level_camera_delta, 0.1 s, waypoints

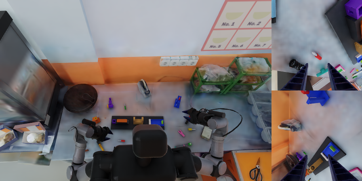R 386 1116 476, -42 72 55, 33 69 -64, 42. L -190 1229 336, 47 87 13, 53 -39 75, 40. Camera 1320, 1 85 53, 100 -1 0

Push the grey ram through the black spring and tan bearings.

R506507492486510508490 L513508483484492500499
